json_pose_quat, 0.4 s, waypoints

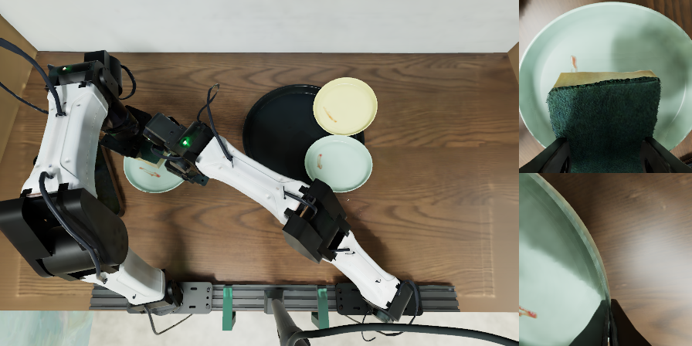R 302 217 96, 11 28 -95, -38 -88 -30, 3. L 339 316 167, -1 0 -100, 92 -39 0, 42. Camera 63 36 787, 32 0 -95, 1 -100 0
{"right": {"position": [0.302, 0.217, 0.096], "rotation": [0.149, -0.968, 0.198, -0.026], "gripper": 0.003}, "left": {"position": [0.339, 0.316, 0.167], "rotation": [0.001, -0.833, -0.553, 0.003], "gripper": 0.042}}

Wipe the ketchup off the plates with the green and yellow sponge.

{"right": {"rotation": [0.150, -0.968, 0.201, -0.026], "gripper": 0.000}, "left": {"position": [0.325, 0.318, 0.135], "rotation": [0.000, -0.834, -0.552, 0.005], "gripper": 0.032}}
